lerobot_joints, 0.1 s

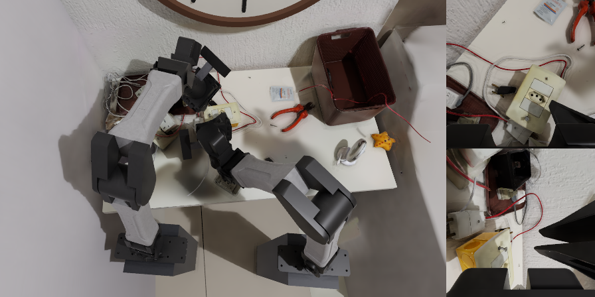R joints 50 110 55 27 31 -71, 396 51 94, 88 25 -40, 40 5 92, 0. L joints -11 107 92 -50 16 31, 404 123 122, 34 -35 -87, -72 -70 0, 21. Camera -25 31 855, 38 2 -93, 7 -100 1
{"right_j1.pos": 50.0, "right_j2.pos": 109.9, "right_j3.pos": 55.4, "right_j4.pos": 26.7, "right_j5.pos": 31.2, "right_j6.pos": -71.1, "right_grip.pos": 0, "left_j1.pos": -11.2, "left_j2.pos": 107.0, "left_j3.pos": 91.5, "left_j4.pos": -49.6, "left_j5.pos": 16.5, "left_j6.pos": 30.9, "left_grip.pos": 28}

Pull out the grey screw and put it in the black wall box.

{"right_j1.pos": 50.4, "right_j2.pos": 110.2, "right_j3.pos": 54.9, "right_j4.pos": 27.5, "right_j5.pos": 31.5, "right_j6.pos": -71.7, "right_grip.pos": 0, "left_j1.pos": -11.6, "left_j2.pos": 106.1, "left_j3.pos": 89.5, "left_j4.pos": -49.1, "left_j5.pos": 16.0, "left_j6.pos": 29.7, "left_grip.pos": 28}
